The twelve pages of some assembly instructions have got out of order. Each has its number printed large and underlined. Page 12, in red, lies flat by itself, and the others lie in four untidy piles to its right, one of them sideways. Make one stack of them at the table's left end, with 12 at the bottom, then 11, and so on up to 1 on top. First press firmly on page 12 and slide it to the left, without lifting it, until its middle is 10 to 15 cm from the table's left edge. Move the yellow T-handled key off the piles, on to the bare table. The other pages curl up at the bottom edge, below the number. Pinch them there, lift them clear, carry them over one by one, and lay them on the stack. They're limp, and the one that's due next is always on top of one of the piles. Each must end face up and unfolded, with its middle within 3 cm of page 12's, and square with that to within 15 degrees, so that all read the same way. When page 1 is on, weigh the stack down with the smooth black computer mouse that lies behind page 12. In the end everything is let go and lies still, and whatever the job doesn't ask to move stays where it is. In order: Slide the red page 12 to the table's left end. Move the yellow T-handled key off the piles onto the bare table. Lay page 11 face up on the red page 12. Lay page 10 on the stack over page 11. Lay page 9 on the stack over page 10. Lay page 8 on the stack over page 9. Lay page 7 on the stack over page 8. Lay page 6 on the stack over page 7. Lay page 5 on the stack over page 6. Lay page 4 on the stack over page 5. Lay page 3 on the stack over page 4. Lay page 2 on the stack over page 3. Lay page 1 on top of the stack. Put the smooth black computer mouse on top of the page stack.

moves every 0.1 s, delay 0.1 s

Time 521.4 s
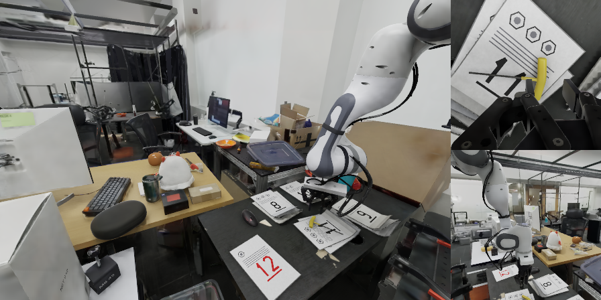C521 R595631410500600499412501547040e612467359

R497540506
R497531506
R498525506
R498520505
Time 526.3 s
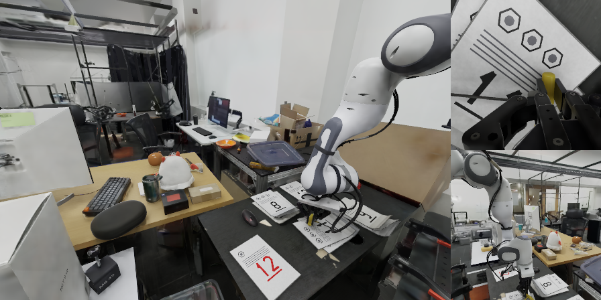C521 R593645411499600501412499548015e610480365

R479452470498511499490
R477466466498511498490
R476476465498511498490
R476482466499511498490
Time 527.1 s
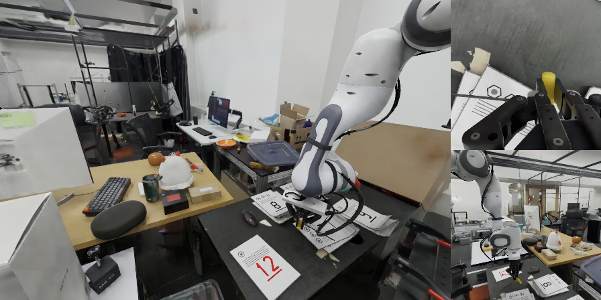C521 R573635392499600500420499560015e599471350

R480507479500509499490
R485515485500508499490
R492526494500507499490
R495534503501506500490
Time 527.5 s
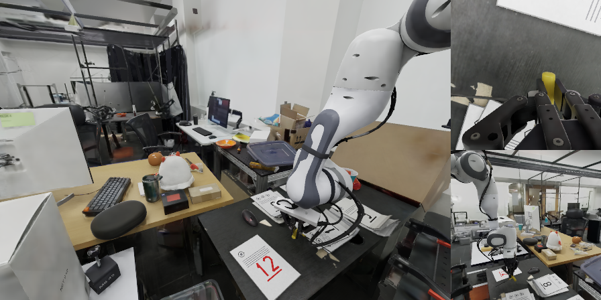C521 R566638383500600499423501564015e593473345

R497530508501505500490
R498524510501504501490
R497515510501504501490
R496508510501504501490
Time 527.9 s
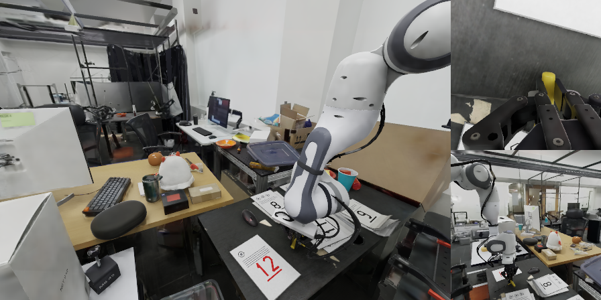C521 R566648382501600499424501565015e590481347

R495503510501504501490
R495500509500503502490
R496498508500503502490
R497498508500503501490
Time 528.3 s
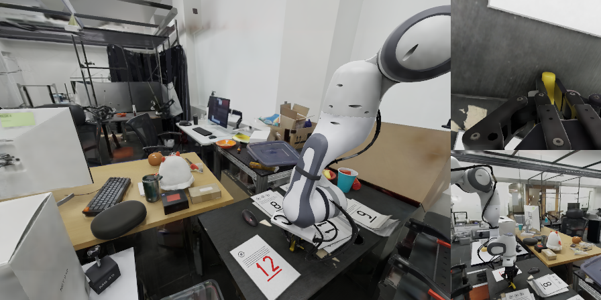C521 R566651382501600500425501566015e589485348

R498497508500503501520
R498497508501503501520
R498497508500503501520
R498497507500503501511
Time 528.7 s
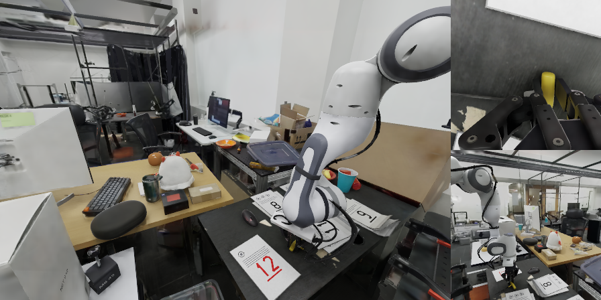C521 R566651383501600500425501566028e590485348

R498496507500503501500
R499496506
R499496504
R499497501
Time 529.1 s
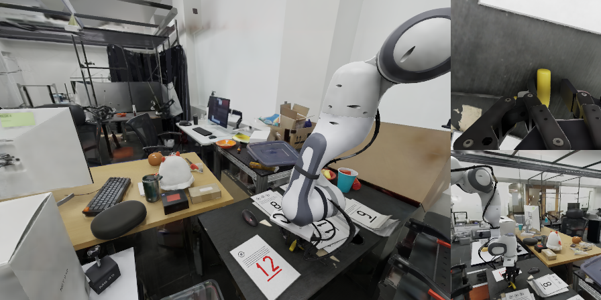C521 R565651385500600500426500567035e590485349

R499497499
R499497497
R500498497
R500498498
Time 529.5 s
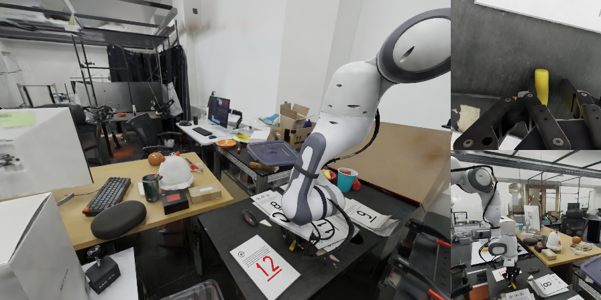C521 R565651385500600500427500568035e590485349

R501483499
R501468499
R502455499
R505446498
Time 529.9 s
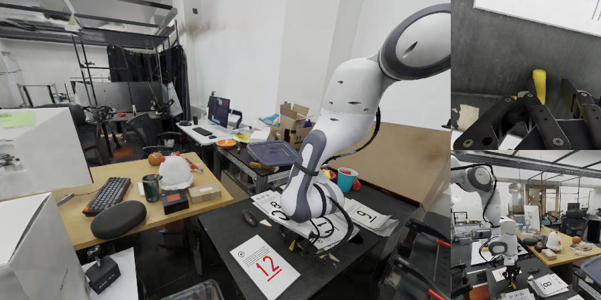C521 R564648385499600500427499568035e591483348

R507457497
R509471495
R510485494
R510494496
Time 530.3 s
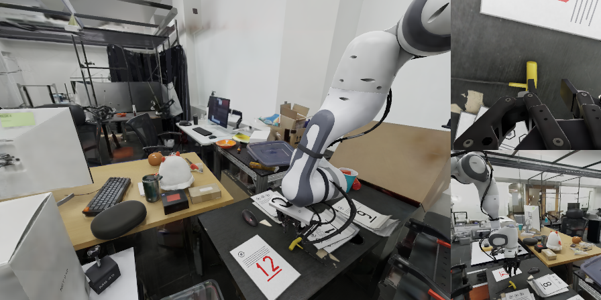C521 R563637385498600499427499568035e593473345

R509498498
R508498499
R505497500
R502497500
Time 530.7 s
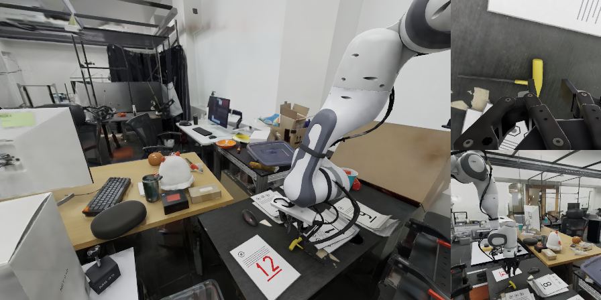C521 R565637385499600499427500568035e593472344

R500497500
R500498500
hold
hold
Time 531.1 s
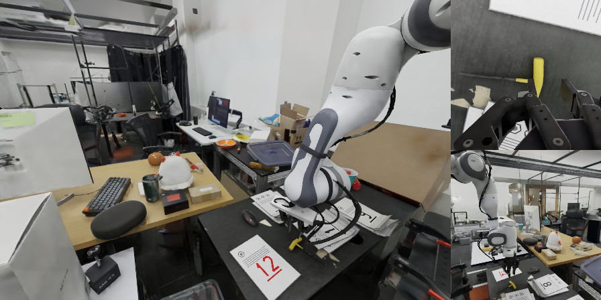C521 R565636384500600500427500568035e593472343

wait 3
R501501501500499500500e501500501
R505500505500496500500e504500505
R512500511500493500500e509499511
R521500518499488500500e516498519
R530499525499483501500e523497526
R537498529498479502500e530496532
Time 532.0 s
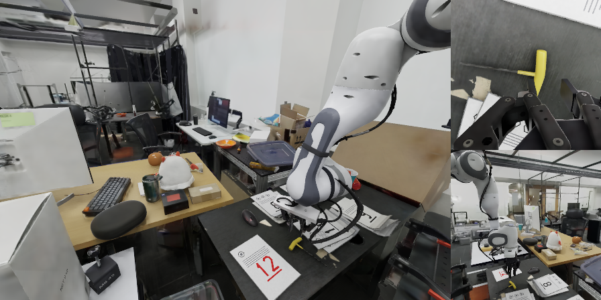C521 R569636387501600500423501563035e595471346

R541497530498476503500e537495535
R544496530497473503500e543494536
R546495529498470504500e548493536
R549494528498469505500e552493534
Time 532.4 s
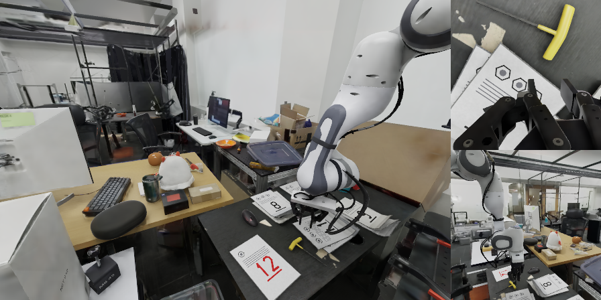C521 R581636396501600498412502548035e602471354

R550493526498468505500e555492531
R551493524499467506500e557492528
R551492522500467506500e557492524
R550492519500468506500e557493520
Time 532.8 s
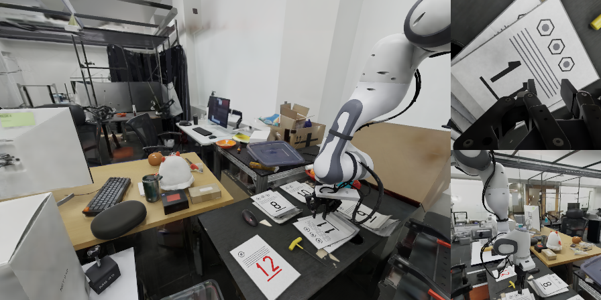C521 R598635406499600496402500519035e617469363

R548492517501469506500e555493515
R544492514502471506500e552493511
R539492511502473506500e548494508
R533492509502475505500e543494505
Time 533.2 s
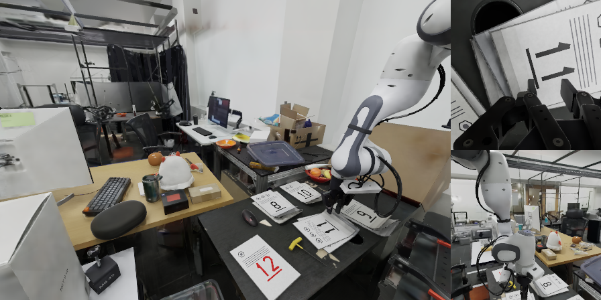C521 R618633412496600495401495486035e635467369

R526493508503479505500e536495502
R518493506503483504500e528496501
R509495505502488504500e519497500
R500496504502492503500e511498500
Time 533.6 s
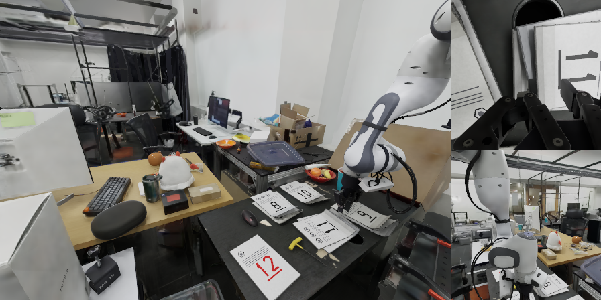C521 R629632413494600495405493469035e645466370

R495497503502494503500
R493497503502496502500
R493497503502497502500
R495497504502497502500
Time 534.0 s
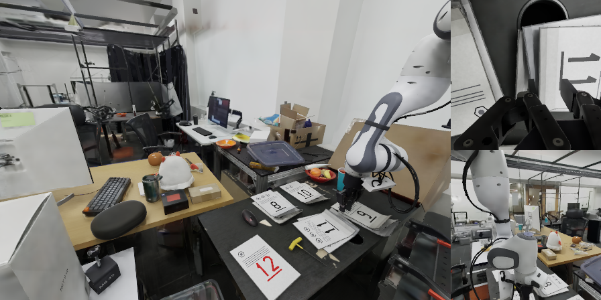C521 R630631413493600495407492465035e647466370

R495497504502497502500
R497498504502498502500
R498499503
R500500502
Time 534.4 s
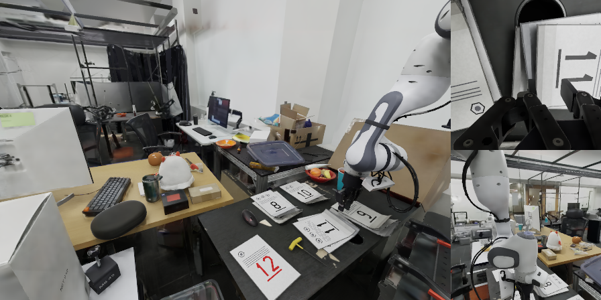C521 R629631414492600496408491463035e647465370

hold
hold
hold
hold
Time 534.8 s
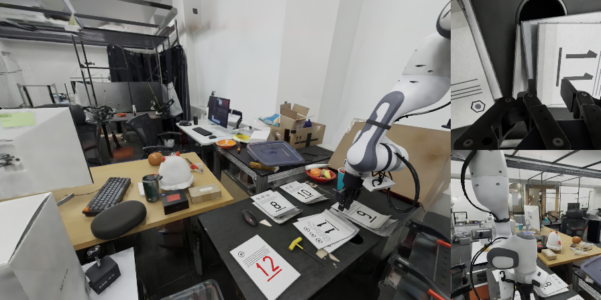C521 R629630414491600497408491463035e648466370

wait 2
R498513502
R495524504
R495524504
R495531505
R495533506
